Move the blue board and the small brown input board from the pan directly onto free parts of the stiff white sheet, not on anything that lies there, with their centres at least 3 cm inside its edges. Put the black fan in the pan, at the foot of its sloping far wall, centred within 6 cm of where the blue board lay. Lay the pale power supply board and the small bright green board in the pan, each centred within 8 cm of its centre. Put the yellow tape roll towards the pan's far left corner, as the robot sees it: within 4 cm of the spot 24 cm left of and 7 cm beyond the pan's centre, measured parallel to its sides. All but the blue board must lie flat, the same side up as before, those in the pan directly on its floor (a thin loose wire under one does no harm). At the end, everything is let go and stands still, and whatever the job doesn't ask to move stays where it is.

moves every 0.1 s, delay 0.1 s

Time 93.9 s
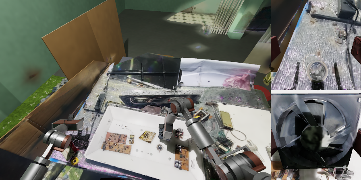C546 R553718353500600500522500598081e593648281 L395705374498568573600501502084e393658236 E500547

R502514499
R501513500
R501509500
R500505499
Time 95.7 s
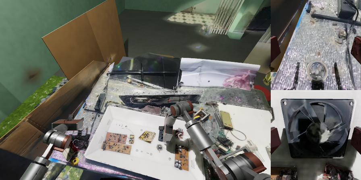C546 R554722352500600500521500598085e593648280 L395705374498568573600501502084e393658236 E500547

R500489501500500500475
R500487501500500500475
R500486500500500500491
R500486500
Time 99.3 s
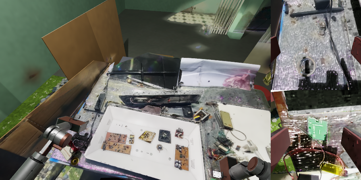C546 R613713284500600499530501596061e575651214 L408703369510576564593514467084e379655242 E500547

L525513438483542521500e447478527
L510517424481544522500e449474526
L492517416480542522500e453472523
L477513416480538520500e459472520
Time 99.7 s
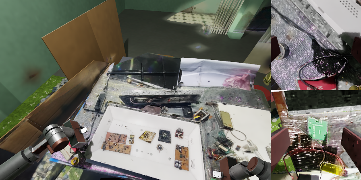C546 R613713284500600499530501596061e575651214 L418709341514594530547520414084e358646252 E500547

L469508425482532517500e466474515
L470504442486524512500e475479511
L480501467491514507500e486487506
L492500489497505503500e496496503
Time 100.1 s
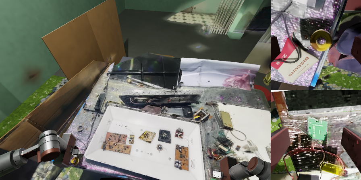C546 R613713284500600499530501596061e575651214 L409713313501600503504503400084e345636258 E500547

hold
hold
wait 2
R503511500e500500498
R506531501500501500500e501500498
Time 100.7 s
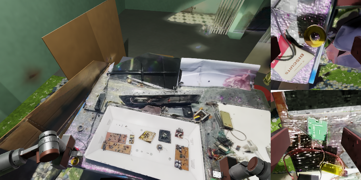C546 R613714284500600499529501596061e575651214 L407713311499600500500500400084e344635259 E500547

R505534501e501500498
R502516500e500500498
R501502500
hold
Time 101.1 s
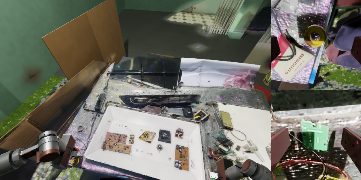C546 R614723285500600499530501595061e575651214 L407713311499600500500500400084e344635259 E500547

hold
hold
L498510500e501501498
L494529502e502503495
L493532501e502504494
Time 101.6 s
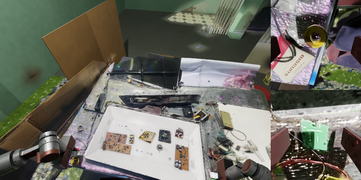C546 R614723285500600499530501595061e575651214 L407714311499600501499501400084e344635258 E500547

L497515499e501502497
L499503500
hold
hold
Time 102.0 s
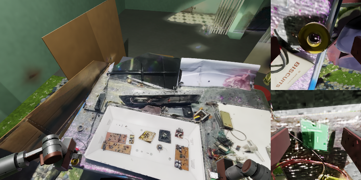C546 R614723285500600499530501595061e575651214 L405722311499600500499500400084e344636257 E500547

hold
R500500500500501499492 L500500500500500500472
R500500500500501499492 L500500500500500500472
L500500500500500500490
hold
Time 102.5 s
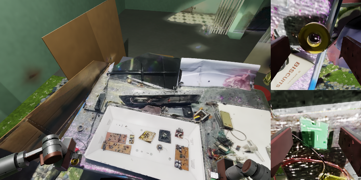C546 R615723285501600499531501595055e575651214 L405722311499600500499500400059e344636257 E500547

hold
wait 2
R500503499 L500503500
R500506499 L500506500
R500506499e514502492 L500506500
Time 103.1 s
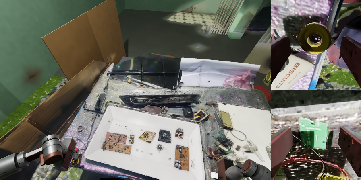C546 R615724285501600500531500595054e576651213 L405723311499600500499500400057e345637256 E500547

R501506499e518502490 L500505500e507508492
R502505499 L500505500e508509491
R501504500 L501505499
R501504500 L500504500
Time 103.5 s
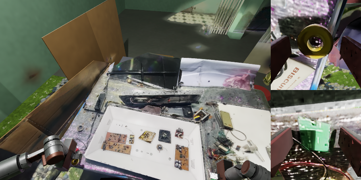C546 R615726284501600499531500595054e580651211 L405725311499600500499500400057e347639254 E500547

R500504499e512501494 L500504500
R500503500e514501493 L500503500
R502503499 L500503500
R501503500 L500503500e505505495
